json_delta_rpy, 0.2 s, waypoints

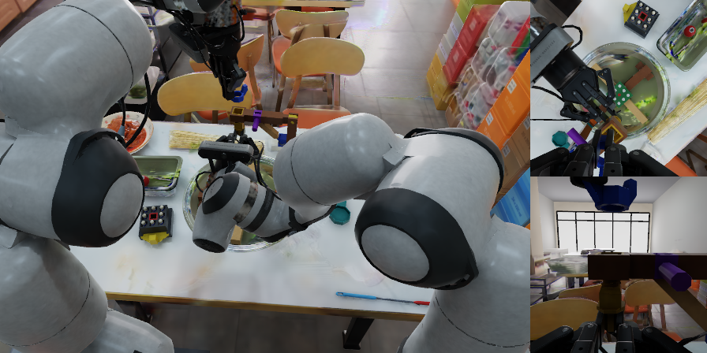R 556 121 303, 100 -6 -2, -6 -100 1, 15. L 542 138 439, -5 -1 -100, 76 65 -5, 9. Camera -120 -2 952, 63 5 -78, 8 -100 0

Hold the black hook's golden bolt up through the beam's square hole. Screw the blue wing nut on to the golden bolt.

{"right": {"position": {"x": 1.1, "y": 0.1, "z": 9.1}, "rotation": {"roll": -0.3, "pitch": 0.6, "yaw": -0.3}, "grip": 0.01}, "left": {"position": {"x": -0.3, "y": -0.4, "z": 0.2}, "rotation": {"roll": -0.3, "pitch": 0.0, "yaw": 0.0}, "grip": 0.00}}
